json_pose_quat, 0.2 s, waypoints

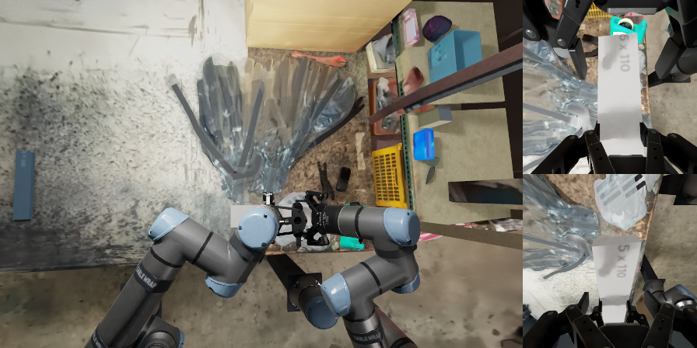R 379 -200 421, 0 50 -87, -100 0 0, 88. L 380 -129 382, 0 -27 -96, -100 -1 0, 59. Camera 450 22 1197, 7 -15 -99, -1 -99 15
{"right": {"position": [0.379, -0.200, 0.421], "rotation": [0.183, -0.683, 0.684, 0.180], "gripper": 0.088}, "left": {"position": [0.380, -0.129, 0.382], "rotation": [0.096, 0.705, -0.697, 0.094], "gripper": 0.059}}

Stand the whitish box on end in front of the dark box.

{"left": {"position": [0.379, -0.132, 0.386], "gripper": 0.019}}
